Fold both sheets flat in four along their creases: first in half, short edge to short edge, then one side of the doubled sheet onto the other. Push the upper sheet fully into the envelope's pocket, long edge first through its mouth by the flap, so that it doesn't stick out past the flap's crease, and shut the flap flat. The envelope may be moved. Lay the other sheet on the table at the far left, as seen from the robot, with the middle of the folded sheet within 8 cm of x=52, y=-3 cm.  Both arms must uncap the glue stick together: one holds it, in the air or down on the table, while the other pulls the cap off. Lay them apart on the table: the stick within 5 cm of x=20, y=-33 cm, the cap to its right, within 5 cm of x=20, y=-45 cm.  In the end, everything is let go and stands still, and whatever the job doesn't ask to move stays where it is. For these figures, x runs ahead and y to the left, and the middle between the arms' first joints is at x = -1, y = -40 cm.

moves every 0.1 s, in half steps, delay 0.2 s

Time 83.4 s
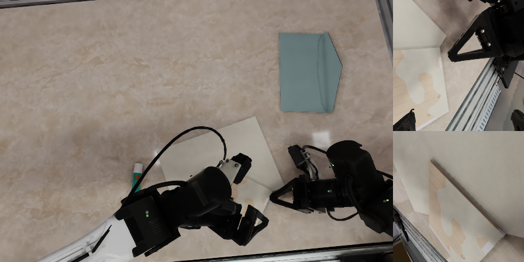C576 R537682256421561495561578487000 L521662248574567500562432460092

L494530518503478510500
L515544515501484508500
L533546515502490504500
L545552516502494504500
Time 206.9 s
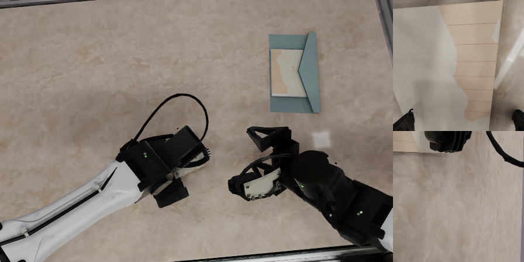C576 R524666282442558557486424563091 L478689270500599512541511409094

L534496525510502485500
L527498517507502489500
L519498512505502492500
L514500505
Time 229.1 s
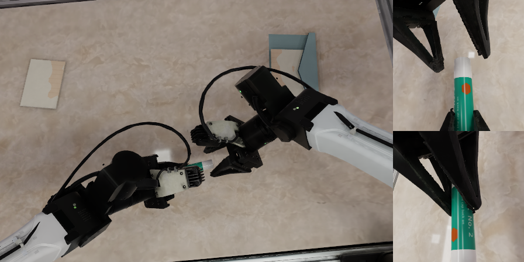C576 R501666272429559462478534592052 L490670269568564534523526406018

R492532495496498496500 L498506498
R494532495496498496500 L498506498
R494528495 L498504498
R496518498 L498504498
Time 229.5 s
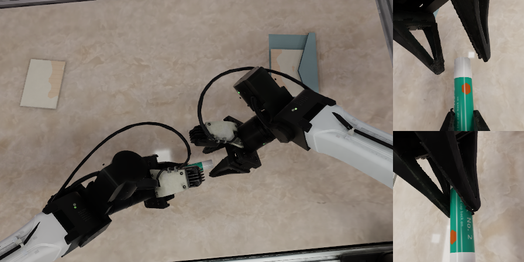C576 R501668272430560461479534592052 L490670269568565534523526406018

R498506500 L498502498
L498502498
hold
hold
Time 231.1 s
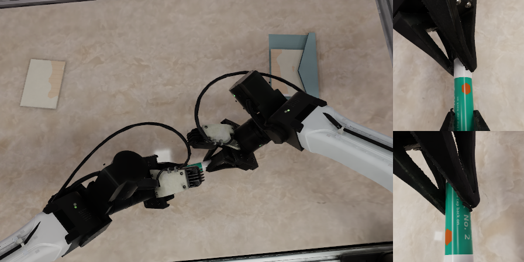C576 R500670272431560460479535591018 L490671269568565534523525406018

R500498500500500500492
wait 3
R512494505499504494490 L484504498497496508490
R525490510497508488490 L468508495492492515490
R537488514496510482490 L451514491488488523490
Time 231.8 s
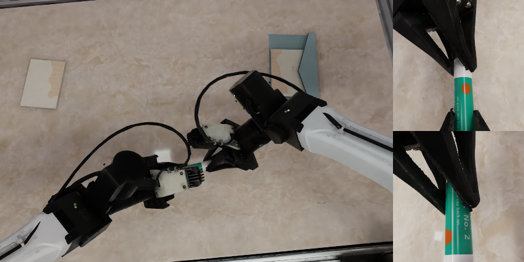C576 R500670272431560460479536591018 L490671269568565534523525406018

R545482516496512478490 L437518488483486528490
R555484517495514471490 L423524484481484534490
R566488521495516467490 L411538481478482540490
R574498521494518463490 L402548478476480544490
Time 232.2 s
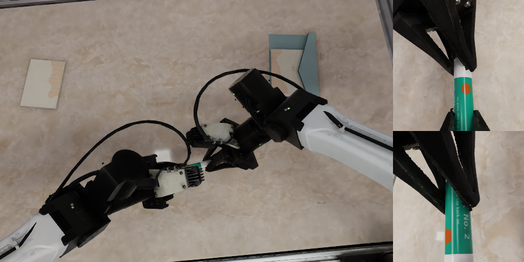C576 R500667272431560459479537591018 L489668269567566534523525406018

R582506522494520461490 L390560475473478550490
R588514523492520457490 L382572472471478553490
R594520525492522455490 L374580470468476555490
R594526525492522455490 L374586470468476555490
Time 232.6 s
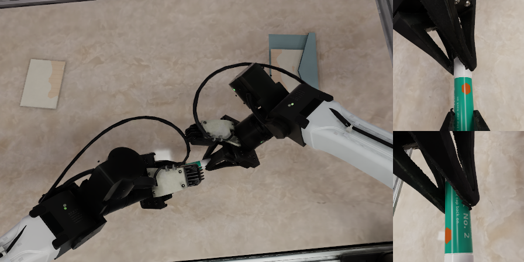C576 R500663271431560459479537590018 L489664268566567534523525406018

R569508515495516469490 L400570472476482544490
R536492500500506484490 L438538476485490527490
R519484492501502492490 L460522482490494517490
R513480495 L471514487493496509490
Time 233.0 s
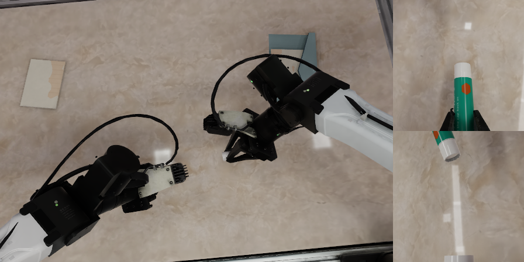C576 R512669276441572463497544590018 L475673266546584530527519406018

R496480496505496509490 L496502498503500494490
R486484495506492517490 L514494505510506483490
R484486494506492519490 L518492506510506481490
R481488492508490525490 L529484509515508473490
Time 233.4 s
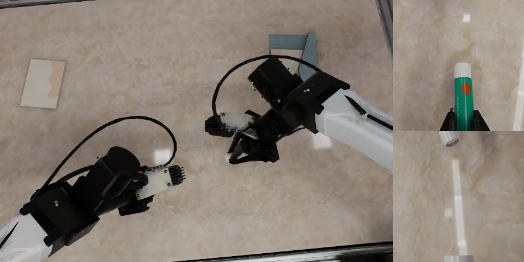C576 R513670276442573463498544590018 L473675265544585529527519406018

R477490488507488527490 L533476511517510472490
R475488488507488529490 L533476509517510472490
R475484490507488527490 L531476509515510473490
R477484490507488527490 L529472509515510473490
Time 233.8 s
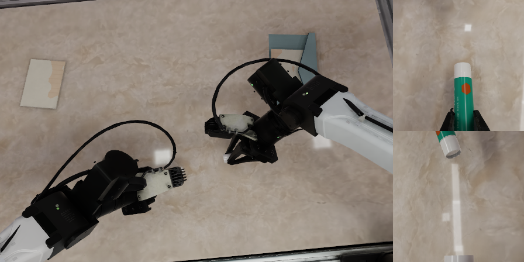C576 R512671275439570463493542590018 L477675266552579532526521406018

R479484490507488527490 L527474507514512475490
R481488488505488527490 L526476505514512475490
R481490486505486527490 L524476504514512475490
R483486488504488522490 L518480504512510479490
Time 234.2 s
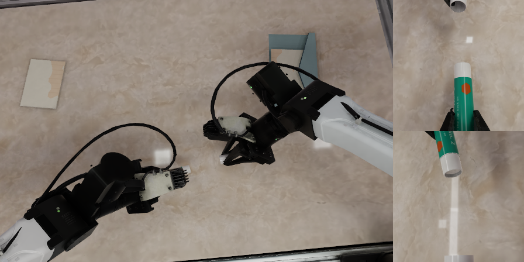C576 R510672275435566463488539591018 L480673266560573534525523406018

R485486488504490518490 L512482503510508485490
R489488489503492514490 L508486503507506489490
R491490489501494512490 L504490500505504492490
R493490489499494512490 L502494498503504494490
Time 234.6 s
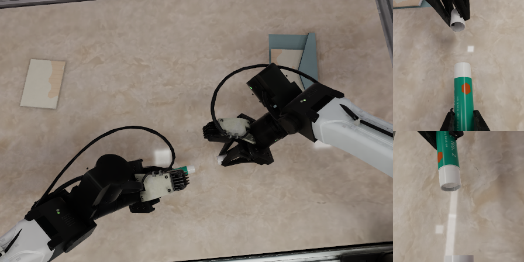C576 R508671275432563462483537592018 L482672267565567535524525406018

R495490489499494510490 L500496498
R495490489499494508490 L498496498
R497492494499496506490 L500494500
R498494496 L500494500
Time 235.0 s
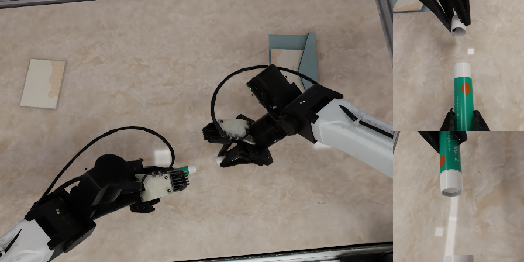C576 R508671274431561461481536591018 L483672267567566534523525406018

L502494500
L500494500
hold
hold
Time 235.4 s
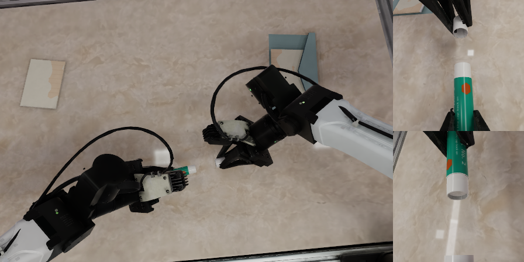C576 R508670273431560460479536591018 L483671267568565534523525406018

hold
L498504500
L498504500
L498504500
L498504500
hold
hold
hold
L498504500
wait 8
R499506494506502501490 L495508493496500500490
R497512488510502501490 L491514489492500499490
R495528473522506504490 L480530476480500496490
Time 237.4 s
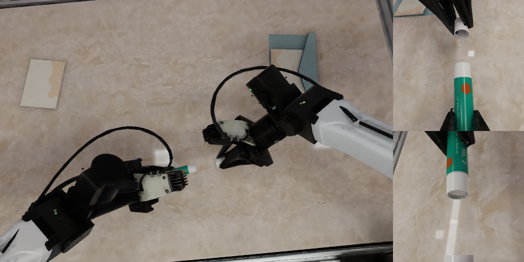C576 R508670273430560460478536591018 L483671267568565534523526406018

R485538464533508507490 L475538467471500491490
R480548460543510508490 L472546459463500488490
R472546473549512513490 L476544459463500486490
R470528501543512512490 L491526469471502485490
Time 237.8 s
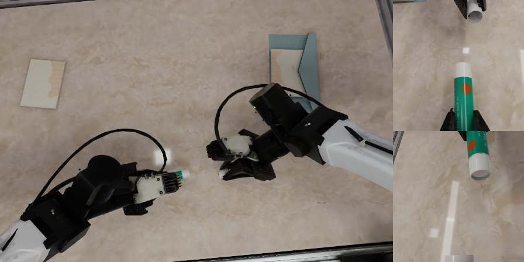C576 R510676264431563465479529593018 L477677263567569528524515404018

R470526515535512513490 L500524478479502486490
R472524523529512513490 L508526485485502488490
R478524518523510510490 L507524489489502489490
R483528512518508506490 L509524493493500491490
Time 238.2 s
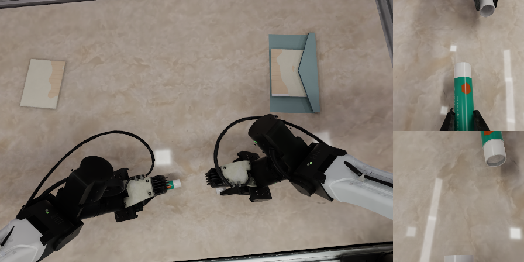C576 R508681261427565477481513597018 L474682259569569520524503403018

R483526514514506505490 L510516499497500492490
R486528515510504503490 L512514503499500492490
R491532511504504500490 L512512503499500492490
R493540507 L512512503499500494490
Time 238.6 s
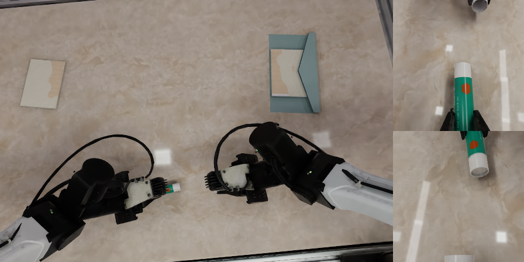C576 R506682261425563483482506598018 L474687258570569518524501403018

R497544506 L510512501499500494490
R498546504 L510510501499500494490
R498542504 L510510501497500494490
R498538504 L510508501497500494490
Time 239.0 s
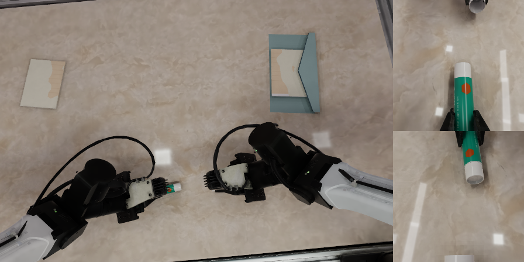C576 R506684262424563483482506598018 L474689258570569518524501403018

R498532504 L510504501497500494490
R498530504 L508502501
R500528502 L506502499
R500528502 L506502499
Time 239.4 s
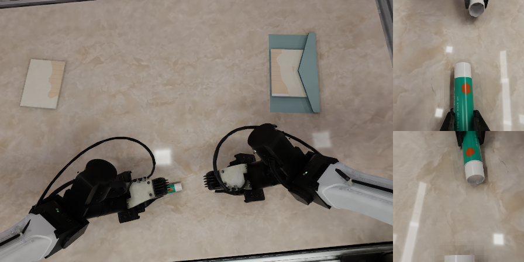C576 R506685262424563483482505598018 L474690258571568518524501403018

R500526500 L506502499
R500516502
R498504502
hold
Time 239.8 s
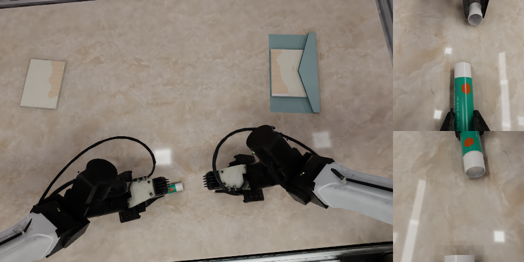C576 R506689262425564484484506598018 L475690258572567517524499403018

hold
hold
hold
R500502498500500500514 L498500500500500502514
R500502498500500500511 L498500500500500502512
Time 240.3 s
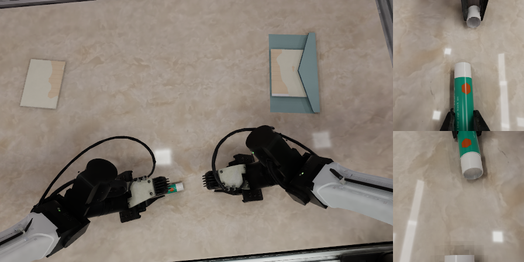C576 R505689262425564484484505599018 L475690258572567517524499403018

R500500500500500500509 L498500500500500502510
R500500500
hold
hold
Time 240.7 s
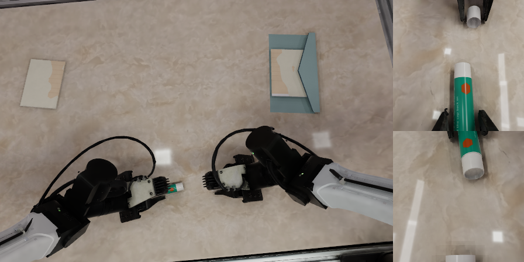C576 R505689262425564484484505599029 L475690258572567517524499403029

R502500500500500500512 L500500500502500502512
R502500500500500500512 L500500500500500502511
R502500500500500500508 L500500500500500502508
hold
hold
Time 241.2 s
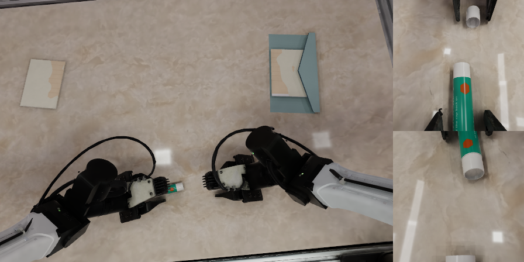C576 R505689262425564484484505599040 L475690258572567517524498403039

hold
R504496500 L498496500
R504490500 L496490500
R508476501 L492476499
R512460501 L490462499
R520444498 L488446501
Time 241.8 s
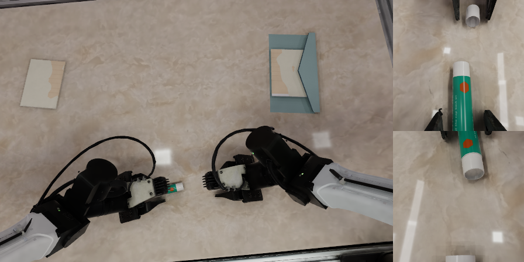C576 R505689262425564484484505599040 L474690258571568516524497403039

R526426499 L486432503507500495500
R543414492 L474422495509500495500
R562412480 L466416483507502495500
R580416464 L453416467504504496500
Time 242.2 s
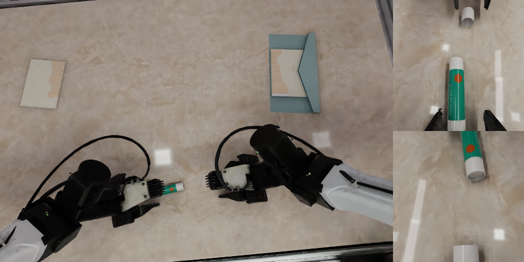C576 R508682262425564485485505599040 L471683256570569516526497403039

R589420452498494500500 L444422452
R573436455496492500500 L451446451
R558454459494492499500 L460470454494506499500
R535478469492492497500 L477494466492506501500
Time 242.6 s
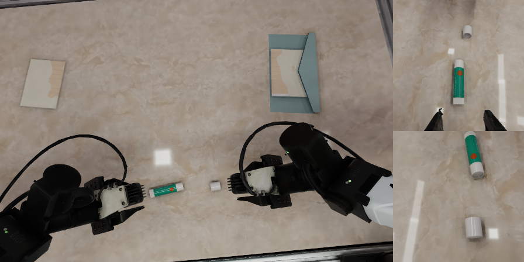C576 R519669259424564488486502599040 L464668253572566521527502404039

R523494474492494497500 L488508477494506499500
R514496481494494499500 L497508486496506498500
R507492487496494502500 L501504492498506496500
R505486490498494504500 L503502494500504496500
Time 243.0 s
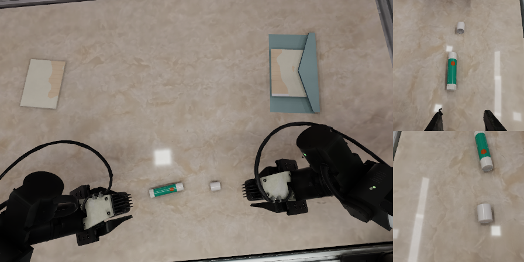C576 R523668256426565486486505599040 L461667249570569519526499404039

R503484492500494504500 L502500496501504494500
R501484494499496506500 L502500496500504496500
R498484496 L504498498502504496500
R498488500 L506494503504502496500
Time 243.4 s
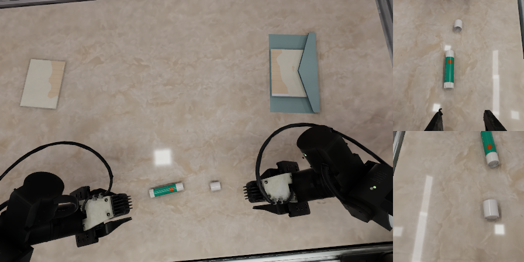C576 R524668255426565484484506599040 L460668248571569517525497403039

R498494500 L506494505
R500500502 L504494504
L504496504
hold
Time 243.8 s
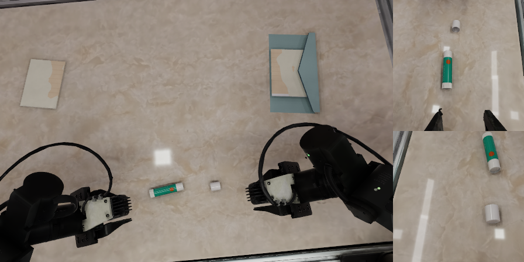C576 R524666255425564483483506598040 L461668248572568517524498403039

hold
hold
hold
hold
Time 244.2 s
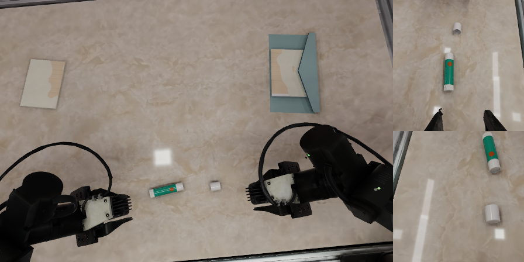C576 R524666255425564483483506598040 L461667249572567517524499403039

hold
hold
hold
hold
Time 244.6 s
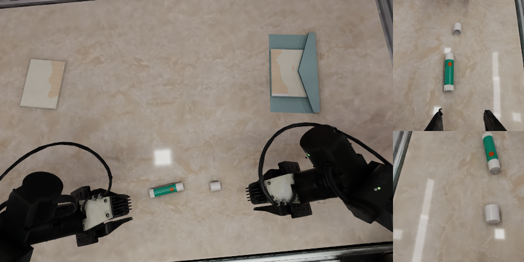C576 R524666255425564483483506598040 L461667249572567517524499403039

hold
hold
hold
hold
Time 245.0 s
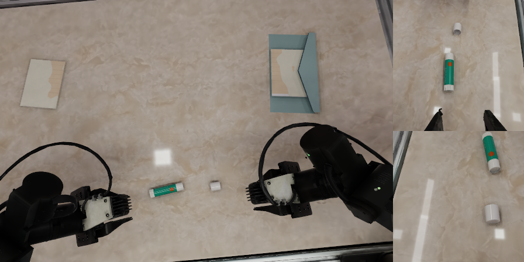C576 R524666255425564483483506598040 L461667249572567517524499403039

hold
hold
hold
hold
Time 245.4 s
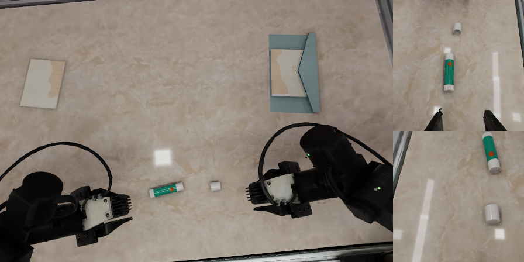C576 R524666255425564483483506598040 L461667249572567517524499403039

done
